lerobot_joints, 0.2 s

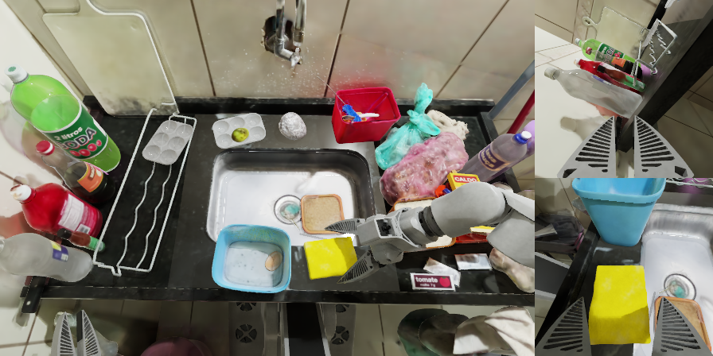R joints -39 -67 -62 -122 23 -32 59, 382 -67 19, -8 55 -83, 99 14 0, 119. L joints 154 2 -23 -114 39 -15 33, 232 523 48, 89 45 -7, 14 -42 -90, 29. Camera 242 97 735, 44 1 -90, 1 -100 -1
{"right_j1.pos": -39.1, "right_j2.pos": -67.0, "right_j3.pos": -62.2, "right_j4.pos": -122.2, "right_j5.pos": 22.9, "right_j6.pos": -32.4, "right_j7.pos": 59.4, "right_grip.pos": 99, "left_j1.pos": 153.8, "left_j2.pos": 1.8, "left_j3.pos": -23.3, "left_j4.pos": -113.7, "left_j5.pos": 39.0, "left_j6.pos": -14.9, "left_j7.pos": 33.2, "left_grip.pos": 24}

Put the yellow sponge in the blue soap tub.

{"right_j1.pos": -39.1, "right_j2.pos": -67.0, "right_j3.pos": -62.2, "right_j4.pos": -122.2, "right_j5.pos": 22.9, "right_j6.pos": -32.4, "right_j7.pos": 59.3, "right_grip.pos": 100, "left_j1.pos": 150.1, "left_j2.pos": -4.5, "left_j3.pos": -20.7, "left_j4.pos": -116.7, "left_j5.pos": 50.4, "left_j6.pos": 1.4, "left_j7.pos": 34.5, "left_grip.pos": 25}
